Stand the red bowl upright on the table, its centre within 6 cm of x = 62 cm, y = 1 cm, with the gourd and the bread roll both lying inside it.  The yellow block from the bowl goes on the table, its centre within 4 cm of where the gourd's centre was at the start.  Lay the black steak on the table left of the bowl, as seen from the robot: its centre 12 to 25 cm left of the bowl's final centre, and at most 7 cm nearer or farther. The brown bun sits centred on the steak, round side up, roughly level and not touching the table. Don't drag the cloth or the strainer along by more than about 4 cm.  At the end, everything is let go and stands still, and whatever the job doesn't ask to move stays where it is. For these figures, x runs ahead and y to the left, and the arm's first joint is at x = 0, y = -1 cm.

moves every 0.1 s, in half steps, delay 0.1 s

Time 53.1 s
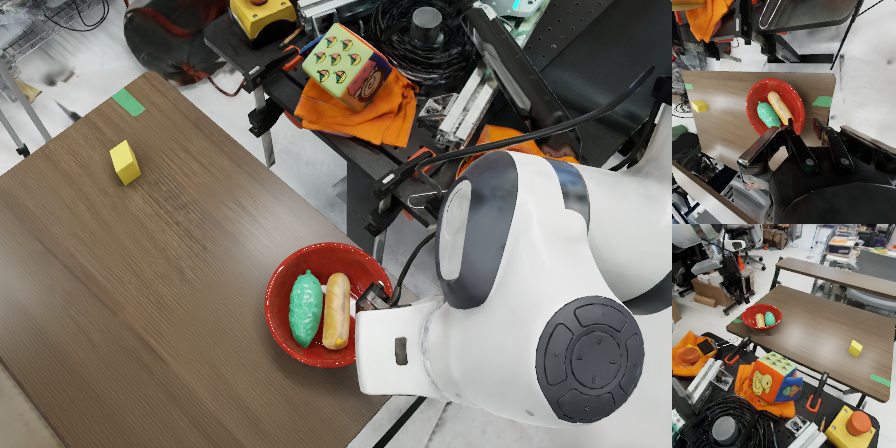C564 R515660294473592529569540439040e562525363

R496498477506520519500
R494498481504514515500
R489496487505510513500
R489492491505510511500
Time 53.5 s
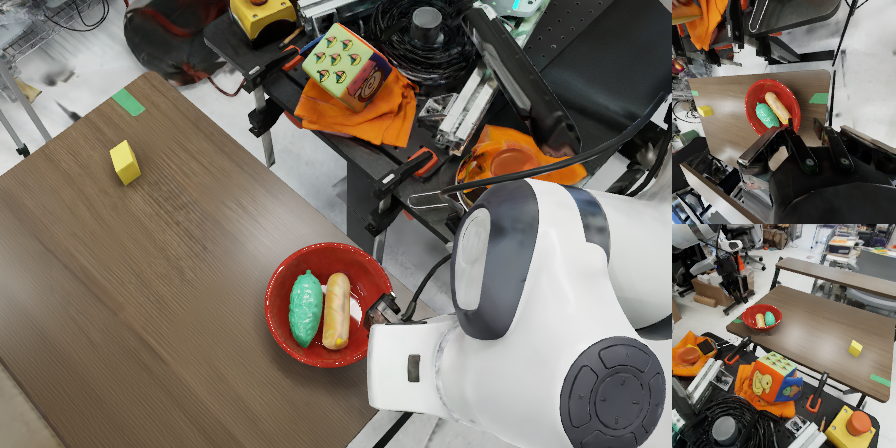C564 R516661291471590532564543437040e563528361

R489490493503508510500
R491490493503508510500
R492492495503506508500
R496496498501504506500
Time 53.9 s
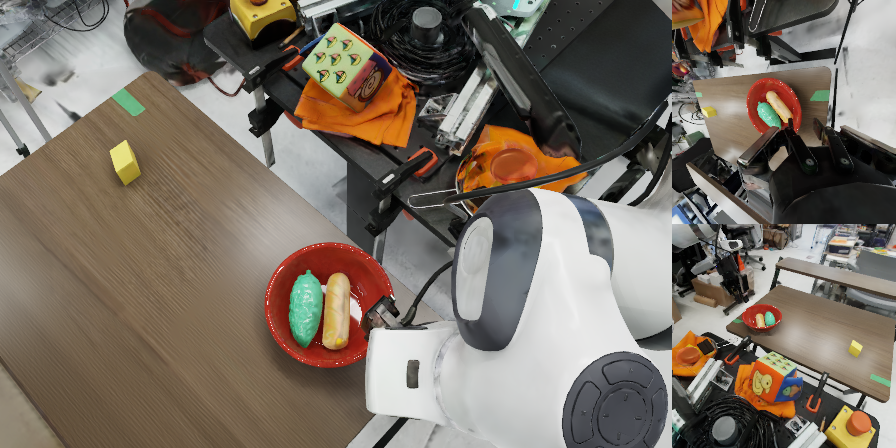C564 R515660291470589534561545435040e564530360

R496498498
hold
R496500502
hold
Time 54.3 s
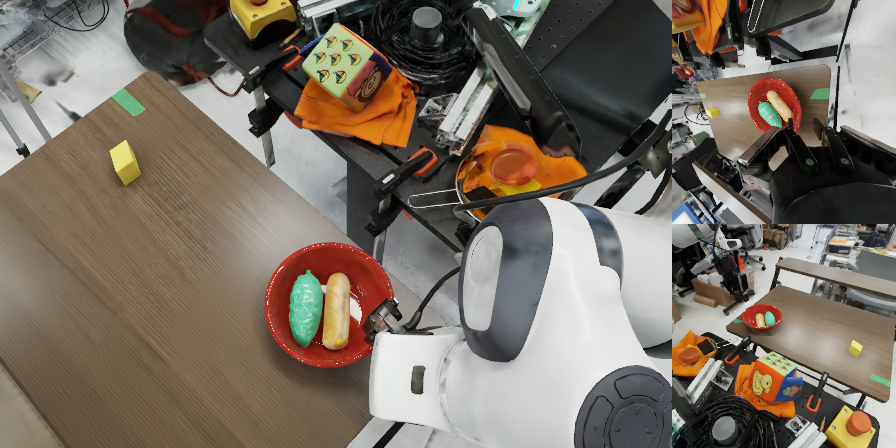C564 R515660290468588534559547434040e565531360

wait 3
R491516507
R485534512502498500500
R478550516
R474560515
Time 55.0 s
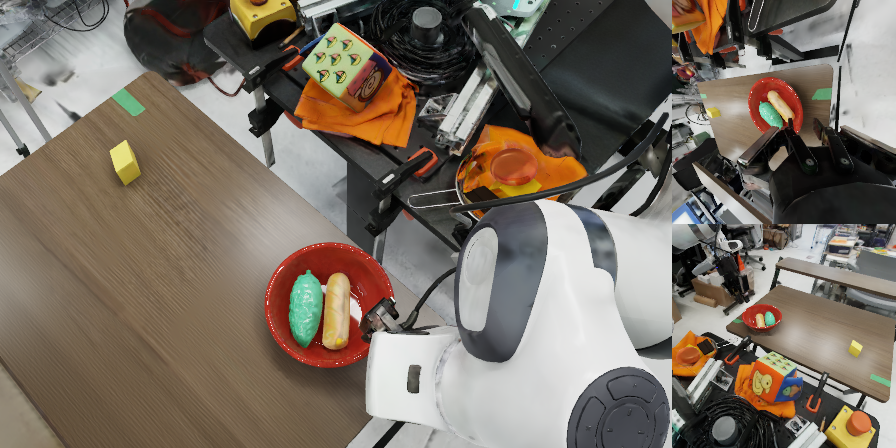C564 R513663292468588536559548435040e564532359

R476562517
R480562520
R490544515496496498500
R497528510496496496500
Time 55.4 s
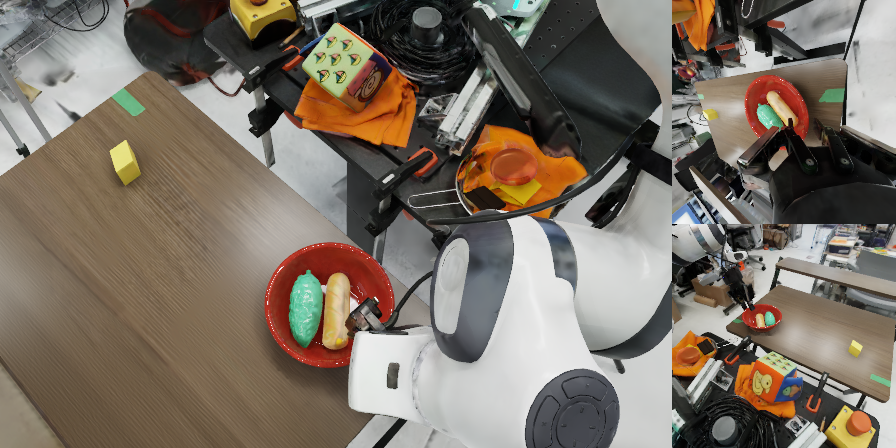C564 R509671295467587537558549435040e564536357

R504512504494496495500
R506504501494498495500
R506502501494498495461
R506502503496498496461
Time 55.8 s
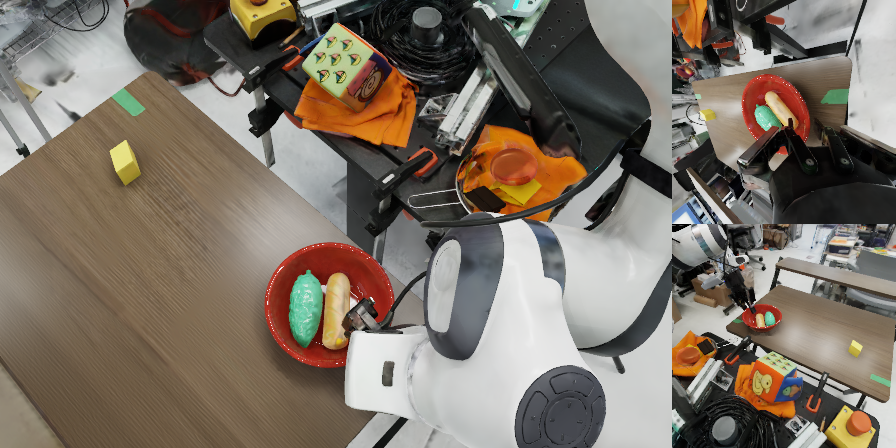C564 R509672295467587536558549435036e564537356

R506502505496498496465
R505498507498498496475
R504494504498498496486
R502492504500498498493
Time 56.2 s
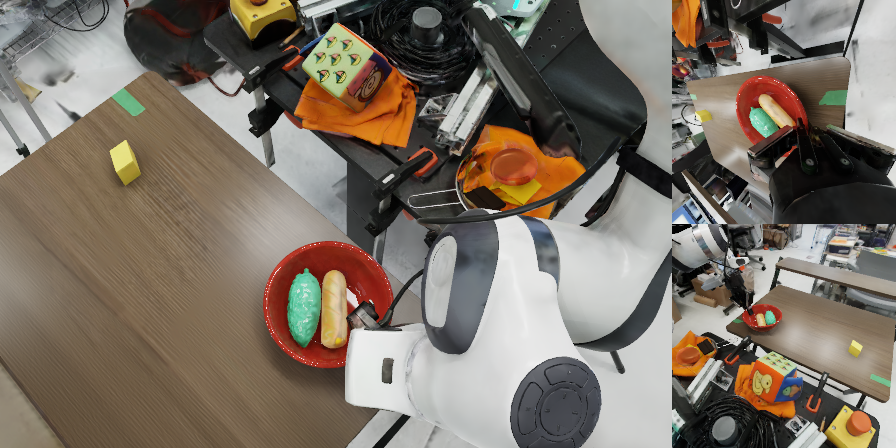C564 R510673295468588535559547435007e563536357

R500492502500498500493
R498494500502498500493
R498496500
hold
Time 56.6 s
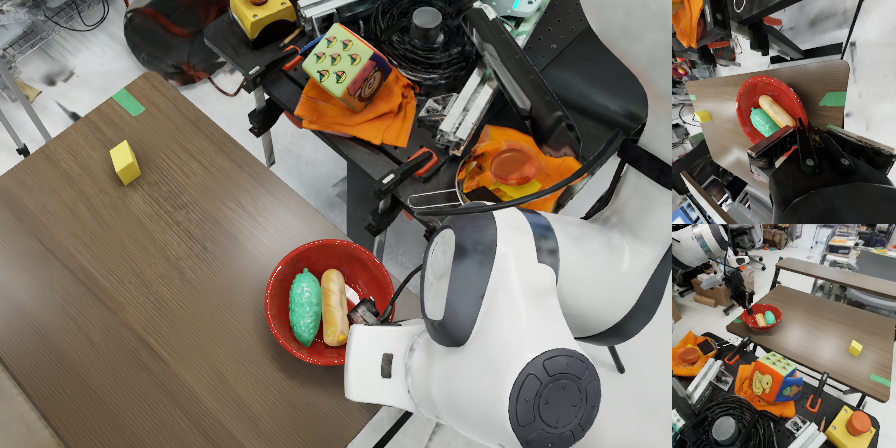C564 R510672295469589534560546435007e563535357

hold
hold
R496478502
R492456503
R465452510
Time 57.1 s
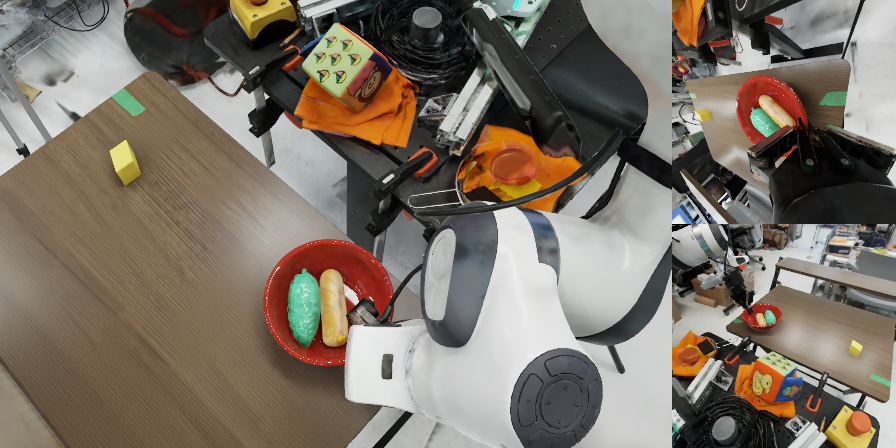C564 R510671295468588534561547436007e562534358

R436454519
R425464524
R414480531
R412490531
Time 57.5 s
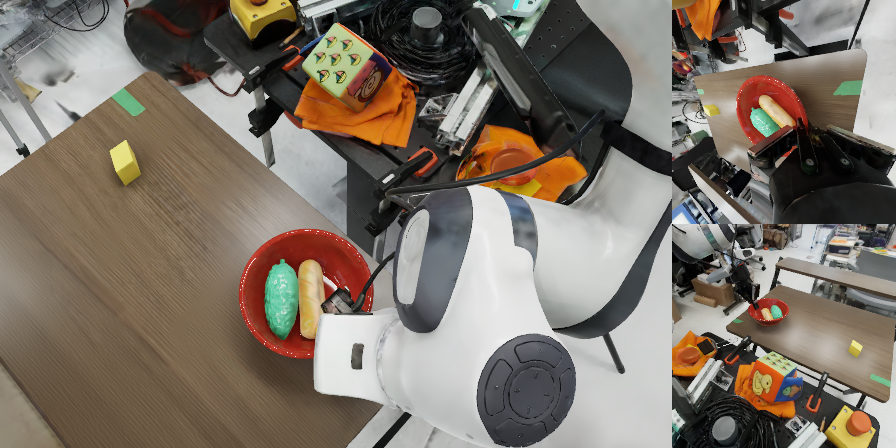C564 R500665298468588535560547435007e559531359

R413496527
R411500522
R407500520
R407502518
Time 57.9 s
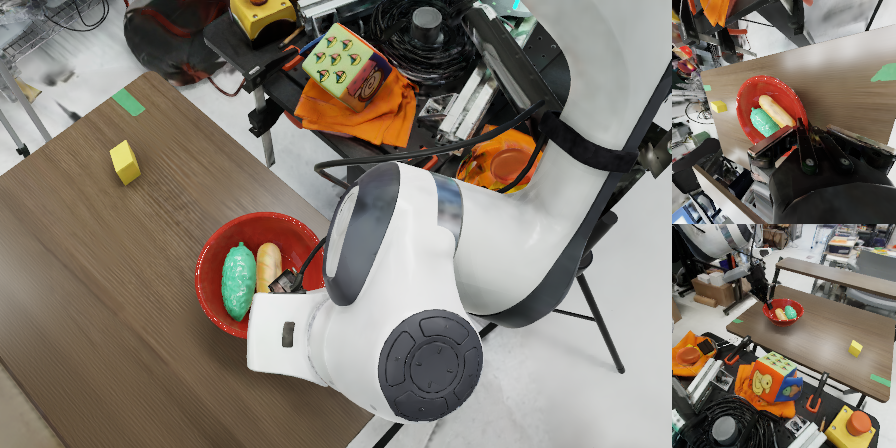C564 R487665302469588536560547436007e553531359

R406502516
R404504516
R404506514
R404510510
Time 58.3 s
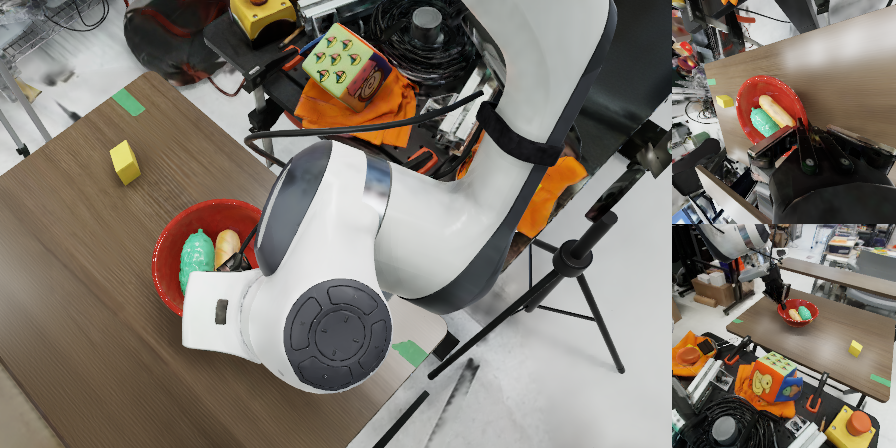C564 R473664307470589536560546435007e546531360

R409512506
R416514499
R430516492
R445526488499498506493
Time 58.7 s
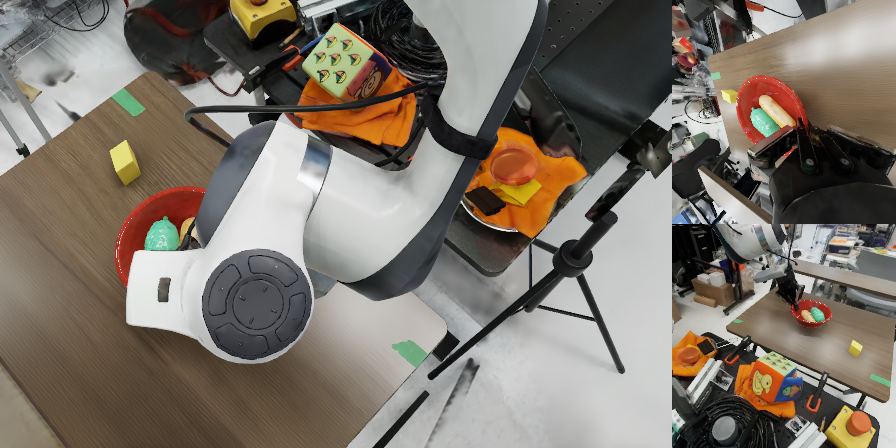C564 R463664311471589535560546435007e541532360

R457532485499498506493
R466536482499498506493
R470536483
R474530481
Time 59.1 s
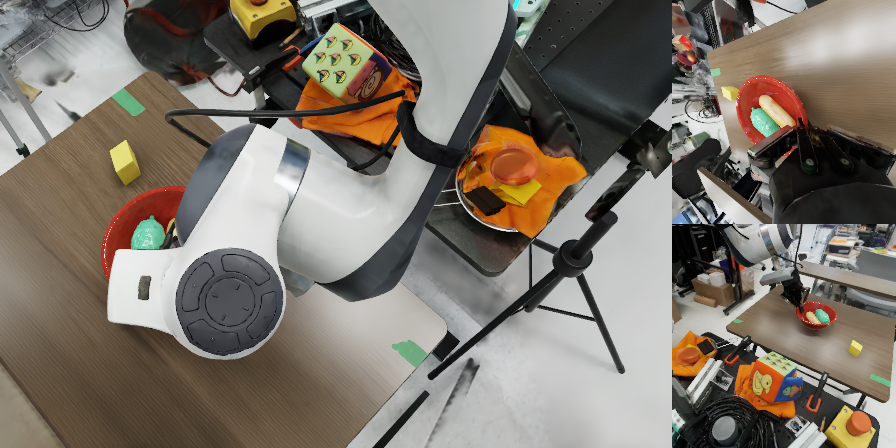C564 R459667312470589536560546435007e539534359

R476528481
R480528480
R482530480
R484532478
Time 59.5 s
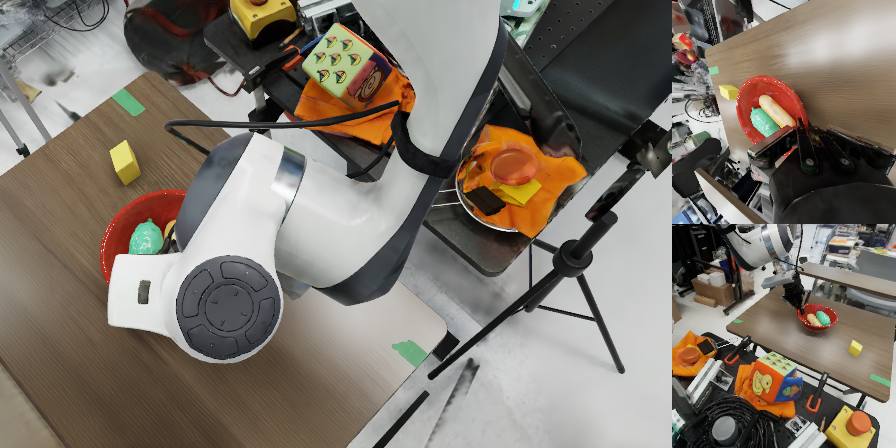C564 R458669312469588536560547435007e539536358

R486528478
R486524478
R486520480
R486516480
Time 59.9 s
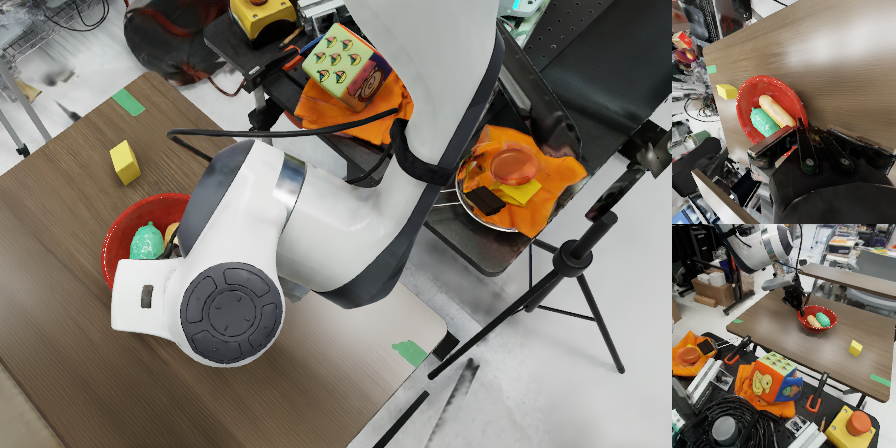C564 R458671312469588536560547436007e539538358

R486514480
R488514481
R490514483
R493512487
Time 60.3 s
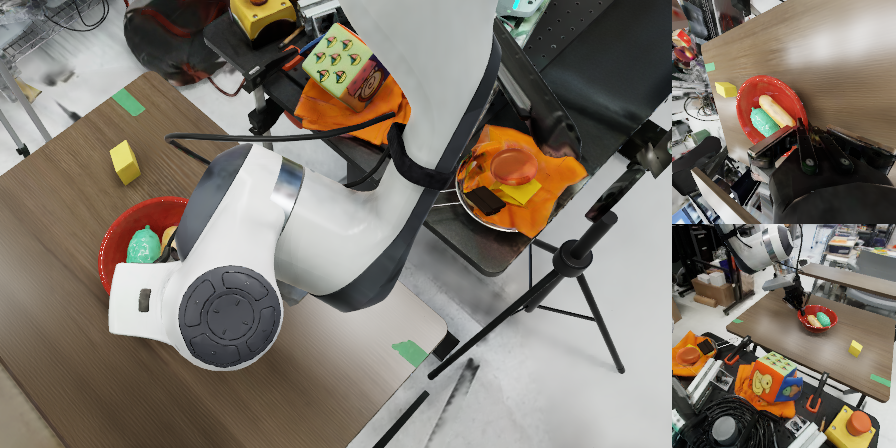C564 R457672310468588535560547436007e538539357

R497508492
R500504496
hold
R504496500
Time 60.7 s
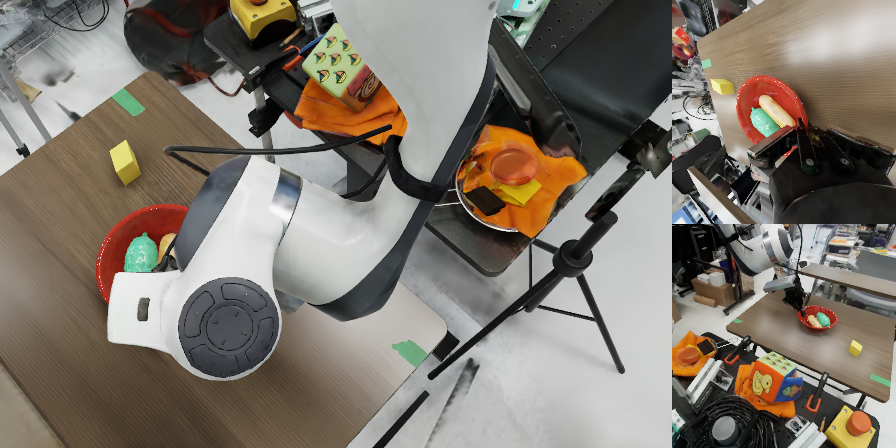C564 R456673309468588535560547436007e538541357

R502496502
R502496504
R502496504
R502496504
R502496504
R502496504
R502496504
R502496504
R504496504
R504496502
R504498502
R504498502
R504498502
R504498502
R504500502
R504502502
R504502502500500500531
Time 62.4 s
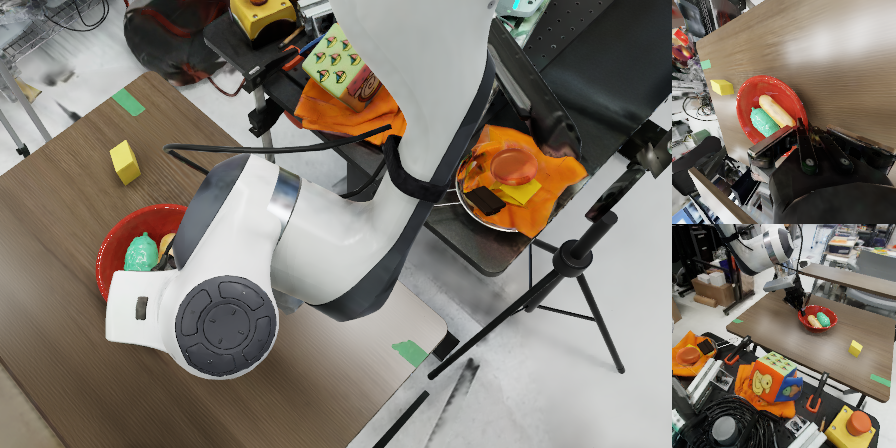C564 R456673309468588535560547435007e538541357

R504502500500500500531
R502502500500498500529
R500502500500498500519
R500504500500500500509
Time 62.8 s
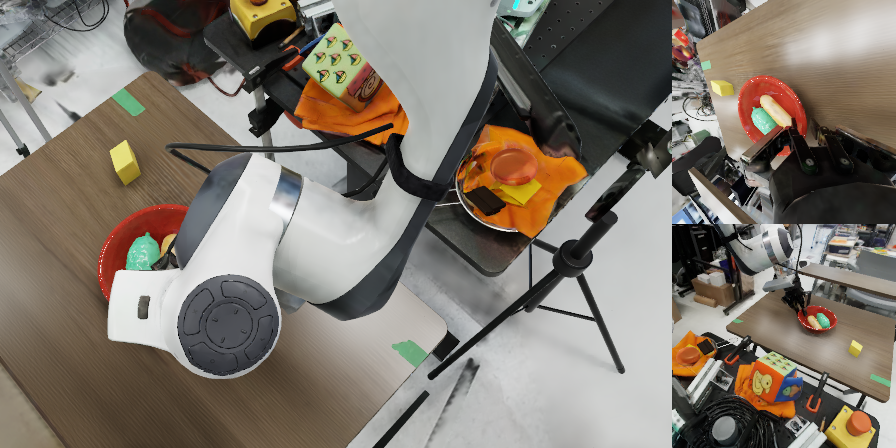C564 R456673309468588535560547435038e538540357

R498504500
R498504500
R498504500
R498504500
R498504498
R498502498
R498502498
R507478489
R517452478
R540416470494502497518
R562388469489504493518
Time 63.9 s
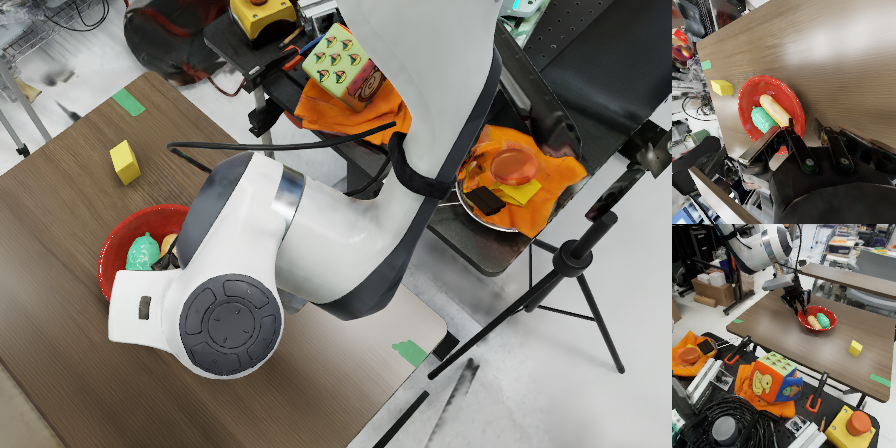C564 R458670307468589533560546435042e539537358

R581394491487508491514
R597414517487508489500
R605438536489510487500
R607462548489510487500
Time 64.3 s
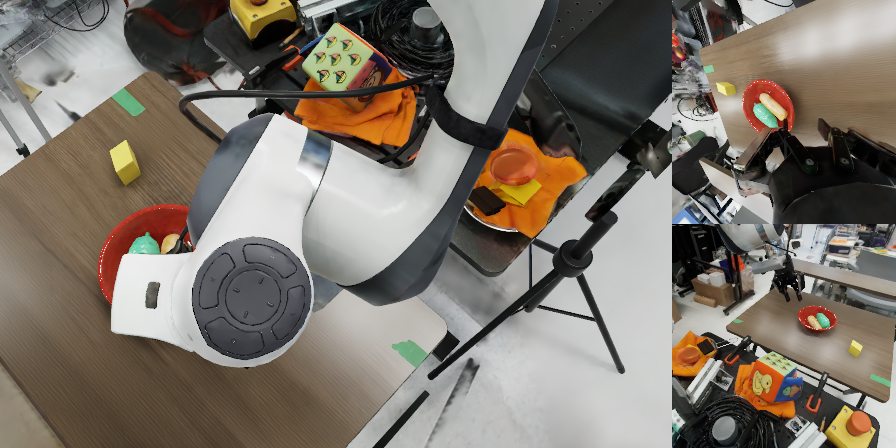C564 R468656304471592528559540430056e543527364

R607476550487508487500
R605484552485508488500
R605486552485508488500
R605484552485508488500
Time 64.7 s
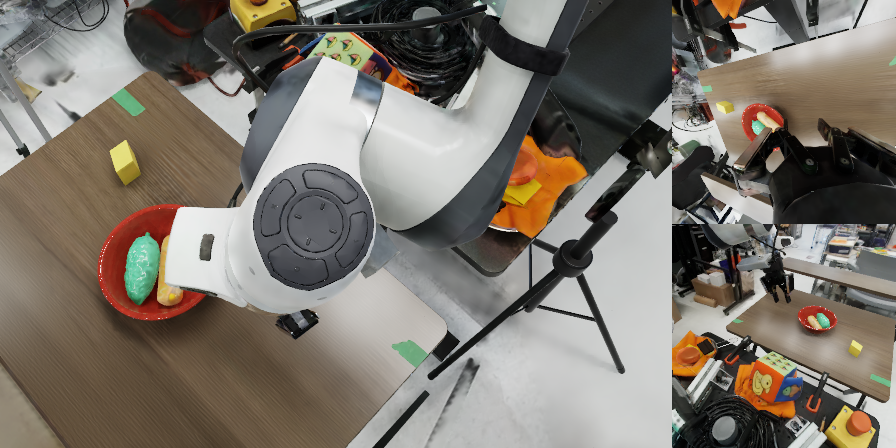C564 R482655310477594524558533426056e547517371

R605482550485508488500
R603480550485508488500
R603480548483508488500
R601480547483508486500
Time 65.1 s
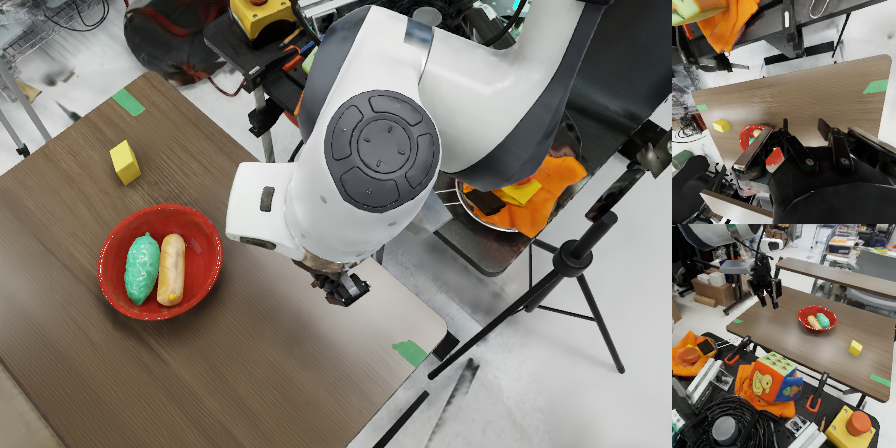C564 R496654317481596519557526422056e550510379

R601478547483508486500
R599478547485508486500
R600478545485508488500
R600478545485508488500
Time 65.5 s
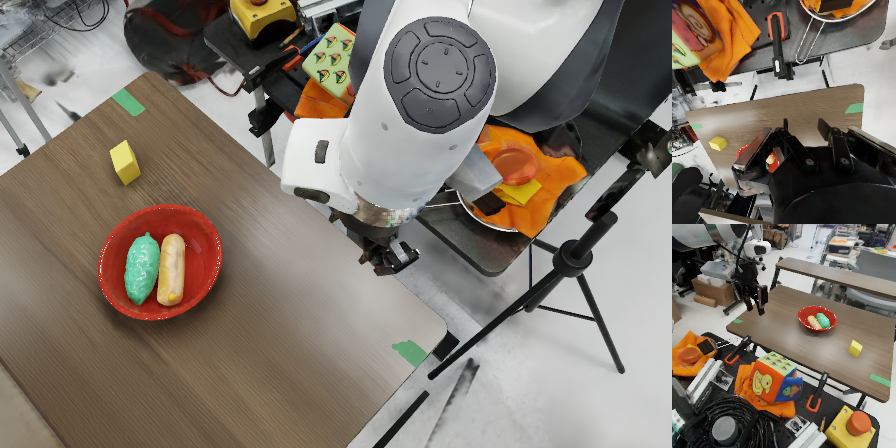C564 R510653323487598513556518419056e552503387

R600478543485510488500
R598478543485510488500
R598478543485510488500
R598478543485508488500
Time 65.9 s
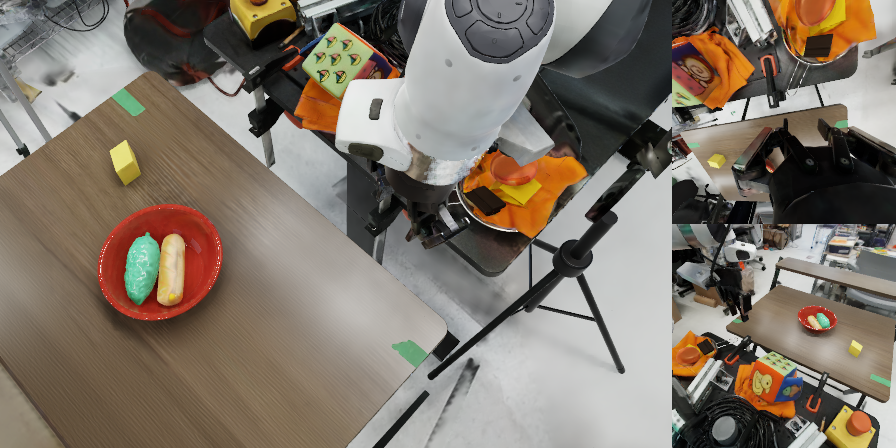C564 R524652329492599507553511416056e553499396

R596478543485508486500
R594478541485508486500
R586478538485508488500
R575480530487508491500
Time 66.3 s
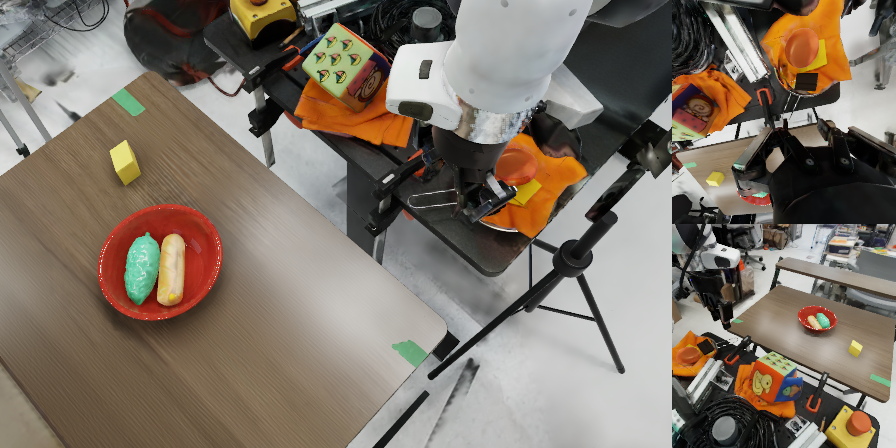C564 R537651336497600502551503414056e553496404

R564482525489508491500
R546482517491506493500
R537484512493506493500
R531486507492504495500
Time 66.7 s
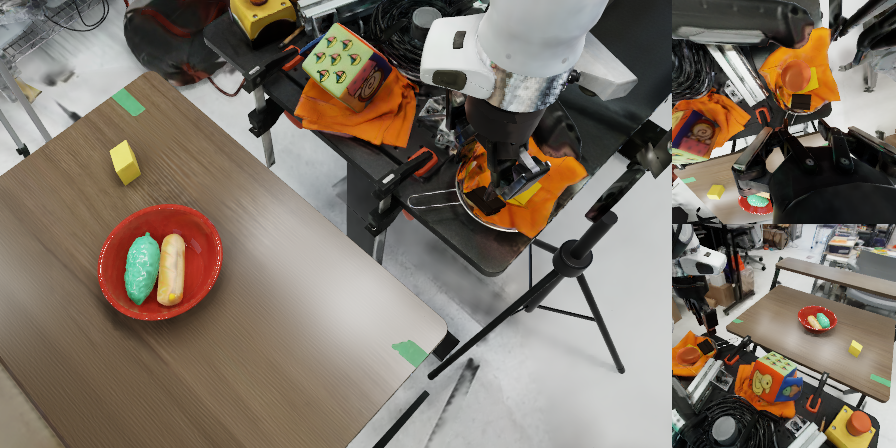C564 R545649340500600498549498413056e554494410

R530488505494504495500
R528488503494504495500
R526488503494504495500
R524488501494504495500
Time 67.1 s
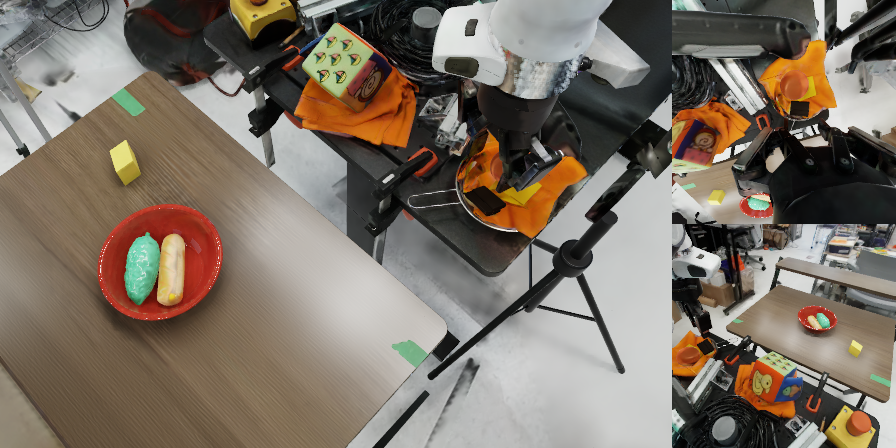C564 R549649342502600496548496413056e554493412

R524488501496504496500
R520490500
R515490496
R509490495
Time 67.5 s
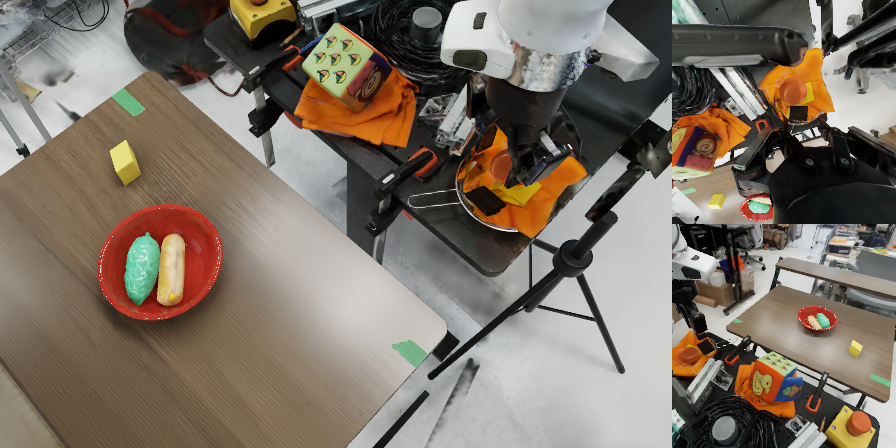C564 R551649343503600495547495412056e554493414

R507490493
R507492493
R505492492
R505492494
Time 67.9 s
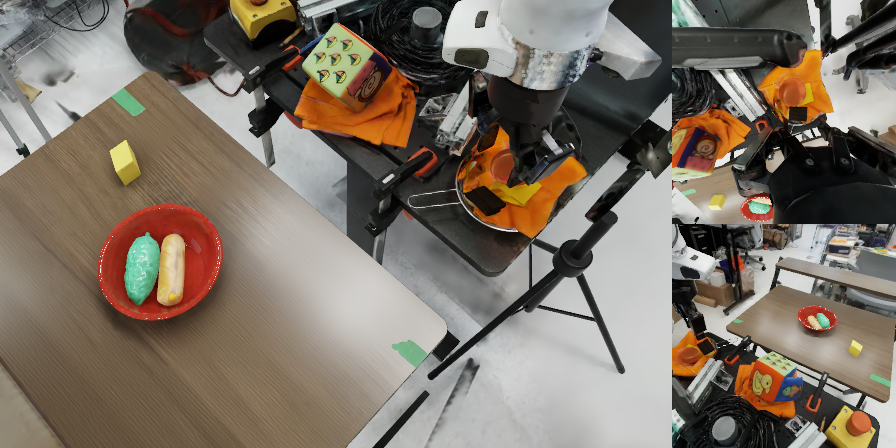C564 R551648342503600495547494412056e554493414

R504494496
R502496498
hold
hold
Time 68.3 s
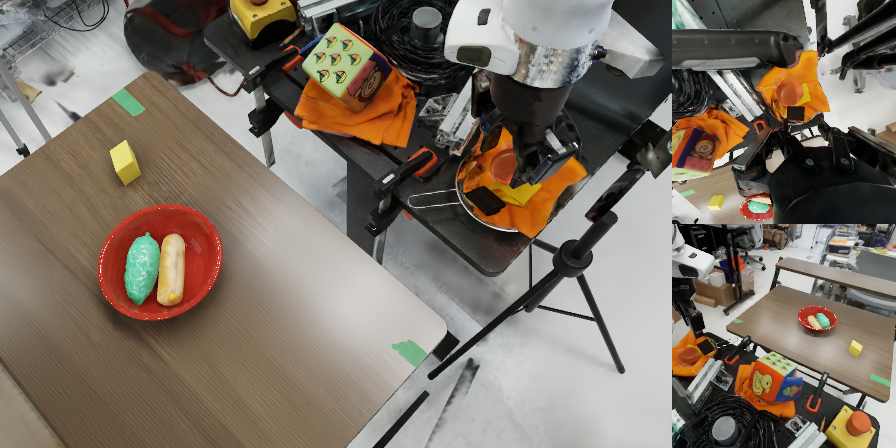C564 R552647342503600494547493412056e554493415

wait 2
R500532504492498495500
R499558506485498492500
R494562503483494494500e559526400
R483578504480492498500e565538370
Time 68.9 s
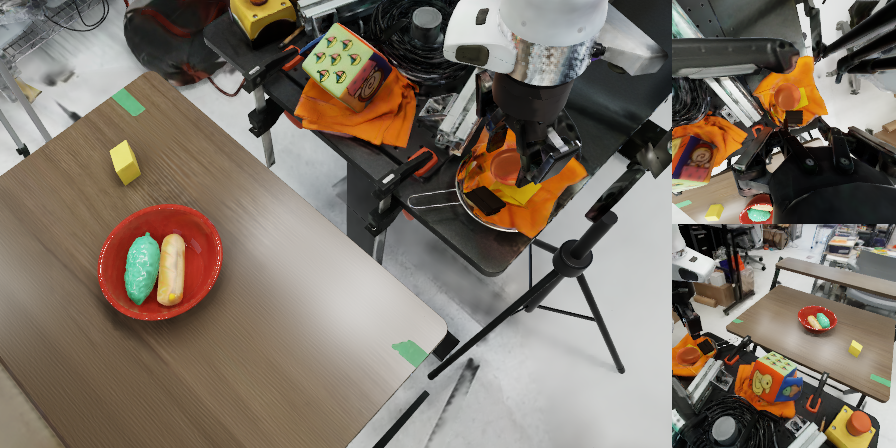C564 R554649342510599491544487411056e555493413

R477590504480492502500e560548356
R476586499483492504500e552548361
R480586496485492504500e543552362
R482586496491492507500e537554365
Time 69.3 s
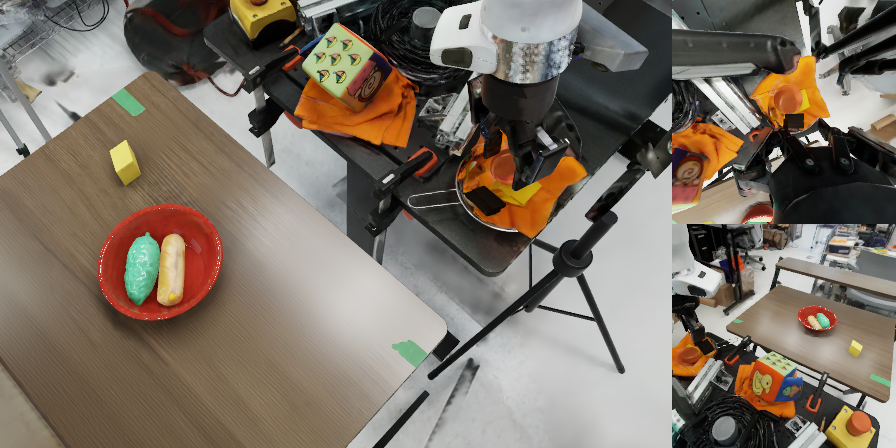C564 R554653343513598484544480412056e560495405

R485584492493494507500e530554375
R483576490497494510500e524552388
R479566486501494510500
R476554481503494510500
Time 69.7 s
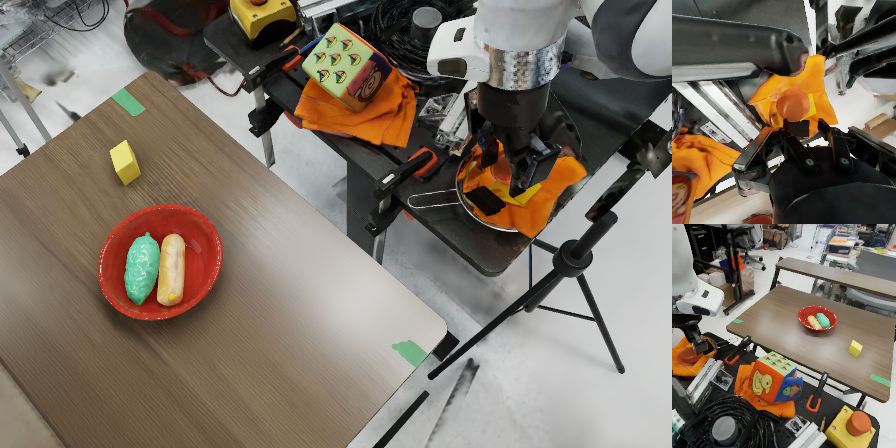C564 R555661344513597480544477414056e563499395

R478544481503494508500
R480538484501496506500
R479532486501496506500
R479526488501496506500
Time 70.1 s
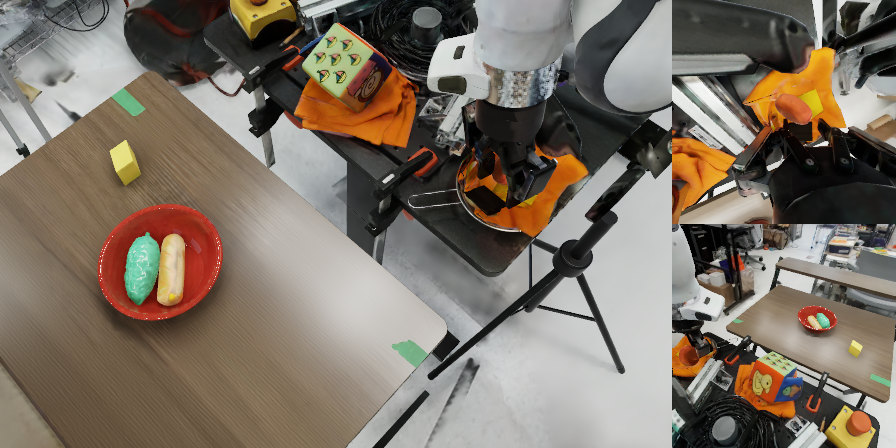C564 R555665343512597481545478414056e565502390

R479522490502496504500
R479518492502496504500
R479516492
R479514492
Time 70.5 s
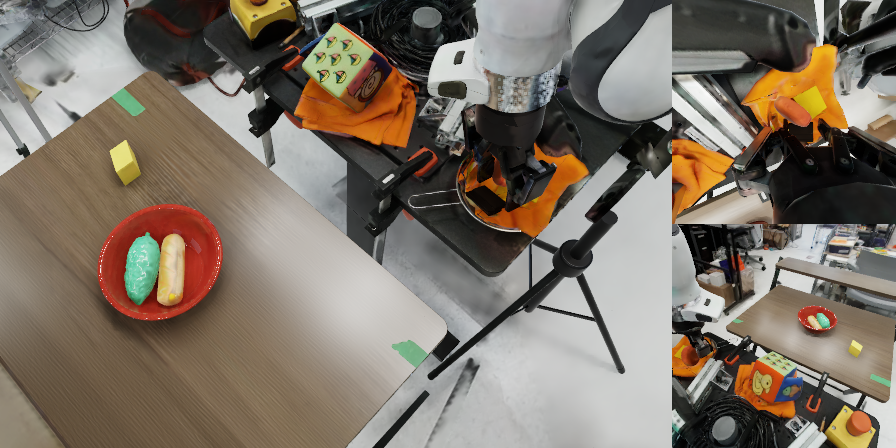C564 R555666342512598481546478414056e565503388

R481514494
R484512496
R490508499
R496502500
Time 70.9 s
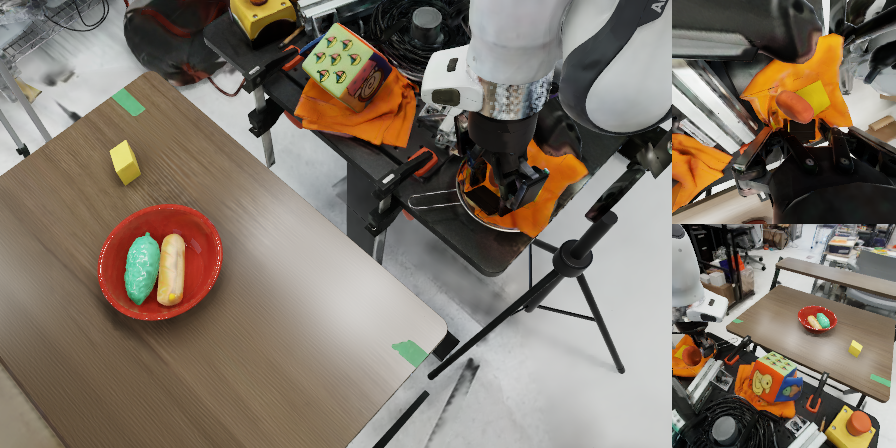C564 R552668341510598482547479414056e565504386

hold
hold
hold
hold
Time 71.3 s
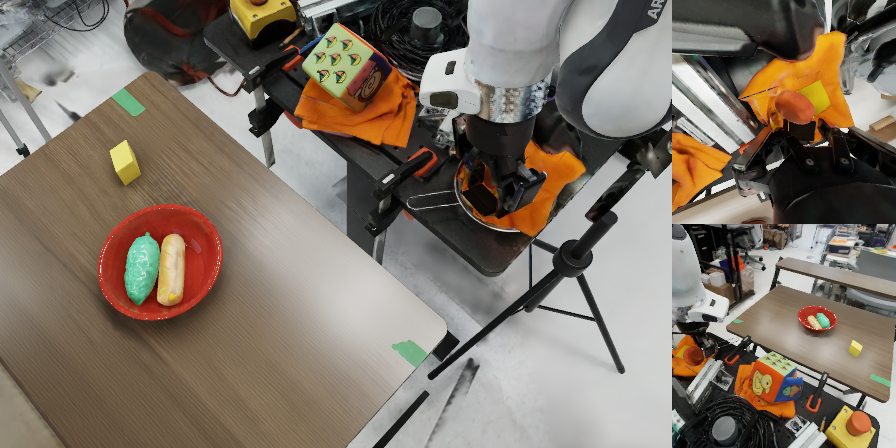C564 R552668341510598482547479414056e565505385

hold
hold
hold
hold
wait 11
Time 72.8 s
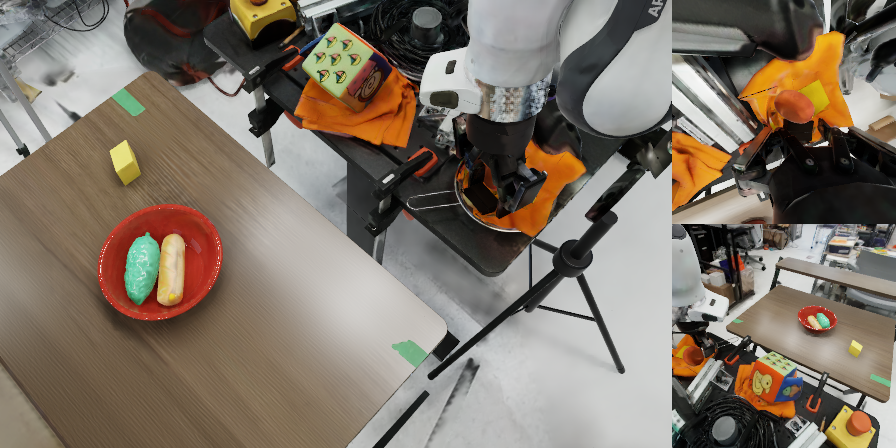C564 R552668341511598482547479415056e565505386

hold
R502500502500500500460
R502502500500500500460
R502502500500500500460
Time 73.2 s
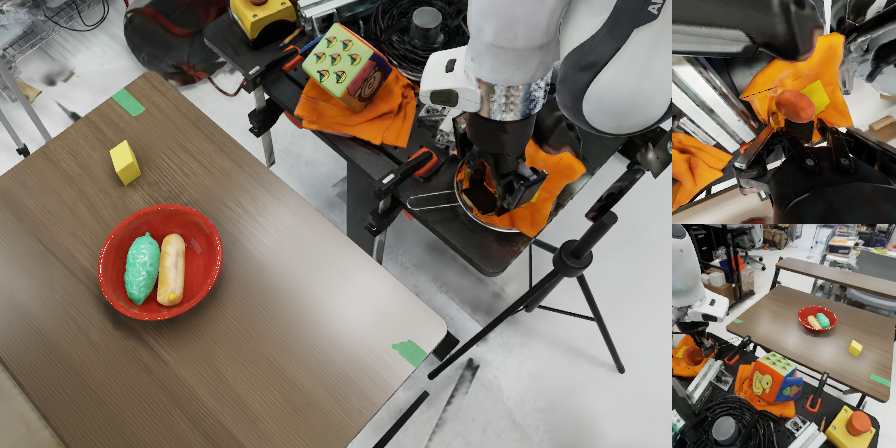C564 R552667342511598482547479415043e565504386

R502502500500500500460
R500502500500500500460
R500502500500500500460
R502502500
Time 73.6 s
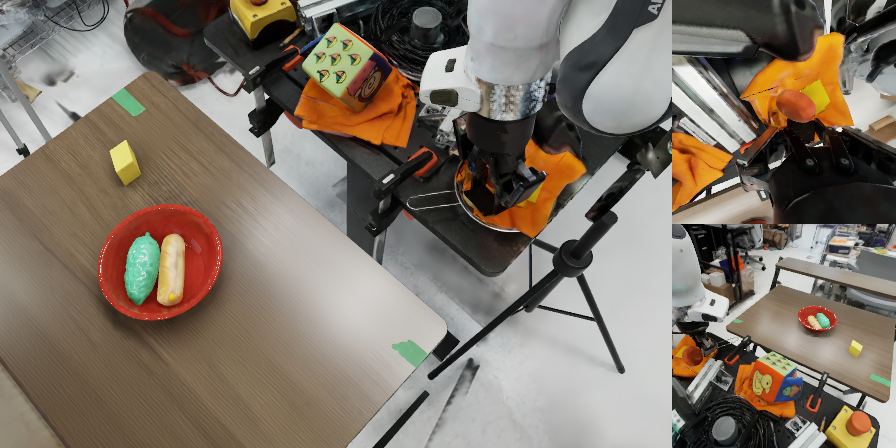C564 R552667342511598482547479415043e565504386

R500502500
R500502500
R500502500
R502494500
R502486500
R502478500
R504472500
R504466502
R502462502
R500452502
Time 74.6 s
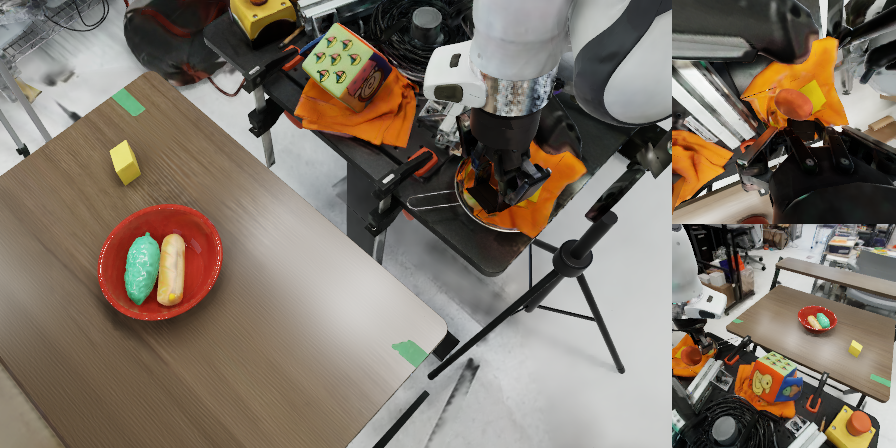C564 R553664341510598482548479415043e564502390

R498442502
R498452504
R499464506
R499480508
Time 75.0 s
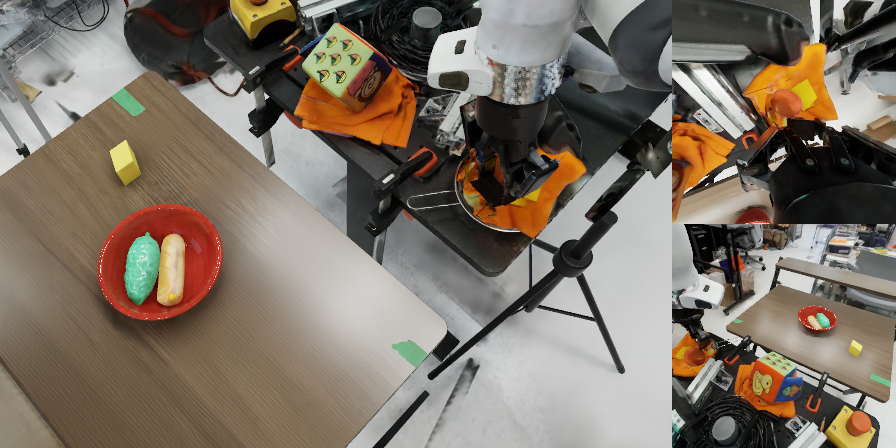C564 R553658341510598482548479415043e563499396

R495490506
R496496504
R496496502
R496498500
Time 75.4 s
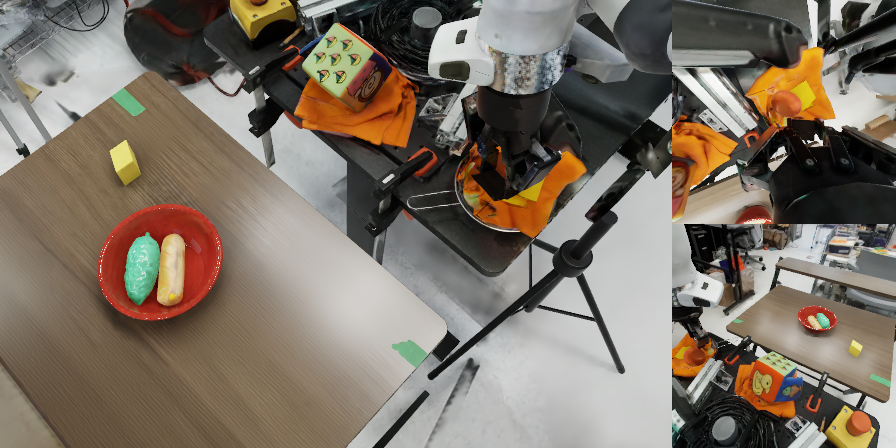C564 R553657342510598482548479415043e562498398

hold
hold
hold
hold
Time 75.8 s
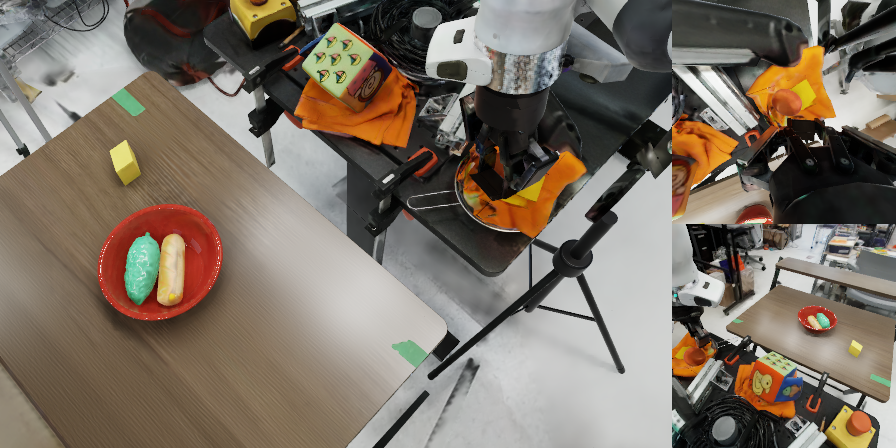C564 R552657342510598482547479414043e561497399

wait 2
R482480484504508498490
R463460468506516497490
R443456453507522493490
R431456448507526489490e460488534
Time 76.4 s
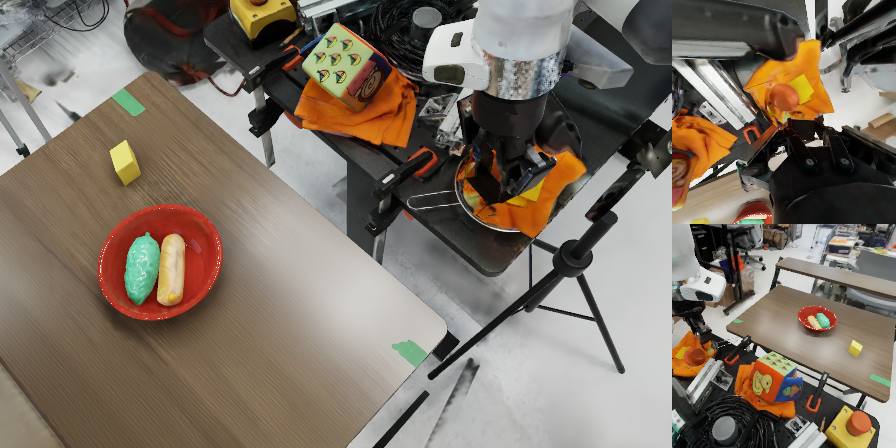C564 R549655337509598483545481413043e559497401

R423464447507528487490
R442478461505522489490
R443494455505520490490
R441508449507520491490
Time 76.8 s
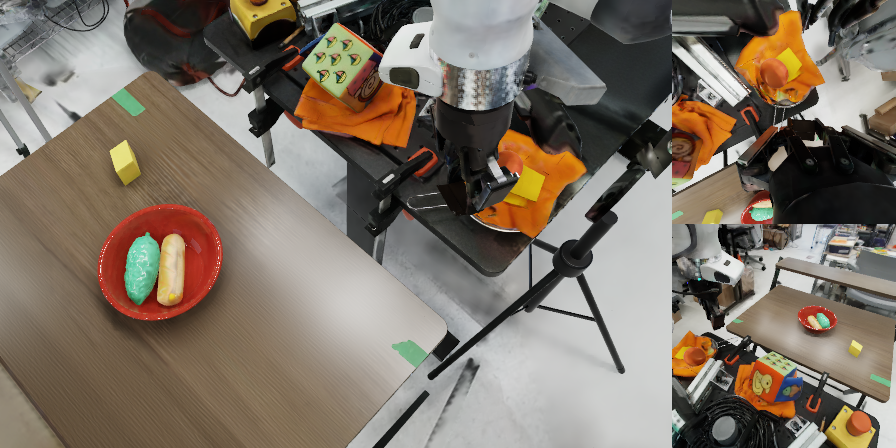C564 R539649332511598484533481407043e555496404

R430518440511520489490
R437524447511516493490
R430530444511516493490
R426534442513518493490
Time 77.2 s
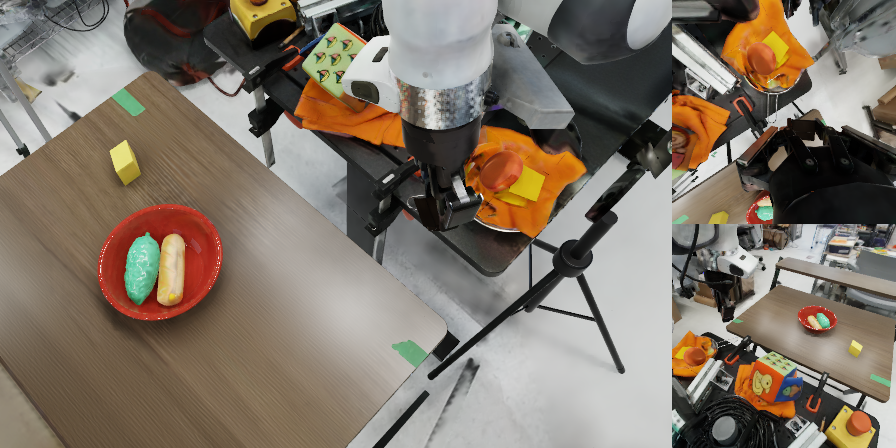C564 R531649326514598484523482404043e553497400

R419534435513520493490
R430532444511516495490
R428532442511516495490
R426534440513518493490
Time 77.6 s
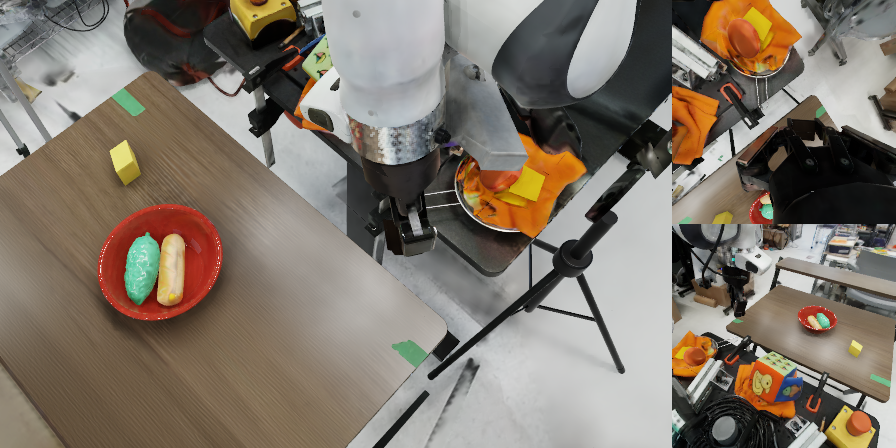C564 R521651319515598486513484402043e551501392

R419534435513520493490
R430532444511516495490
R426534444513516495490e476552427
R424534441513516493490e472558424
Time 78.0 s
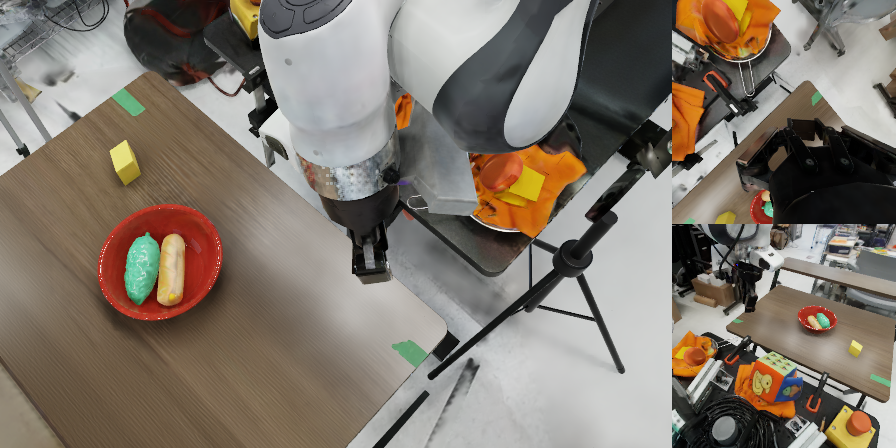C564 R512652312517598488503488401043e549505385

R419534435513518493490
R434532442511514495490
R432536440511514495490
R430538440513516493490
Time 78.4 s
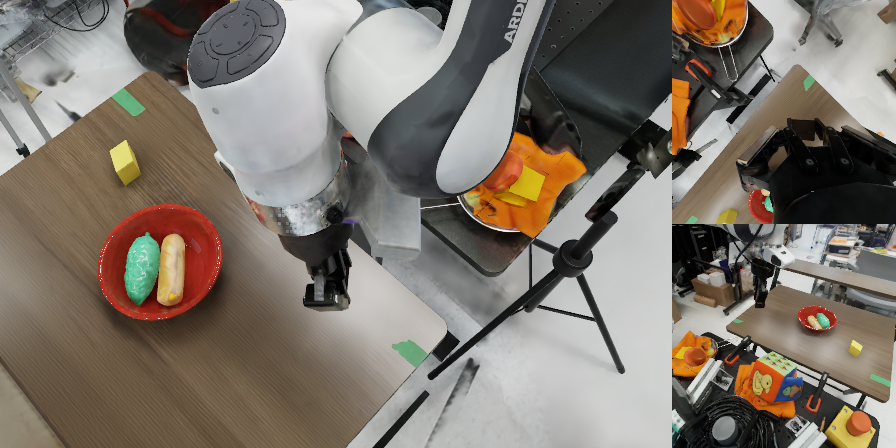C564 R502654306518598490493491401043e545511378

R421538433513518493490
R432536444513514495490
R433550446511512495490
R437566447511512495490
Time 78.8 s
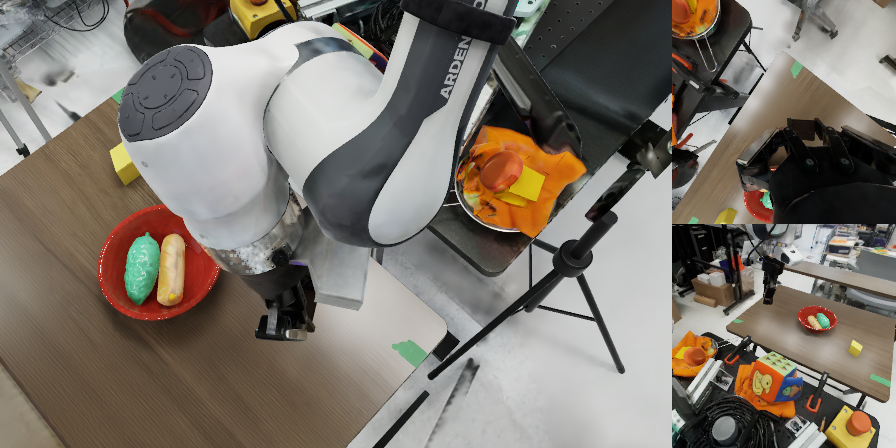C564 R492656299520598492484495401043e541518372

R436576445511512495490
R449568452508508497490
R464576458506504497490
R482576466
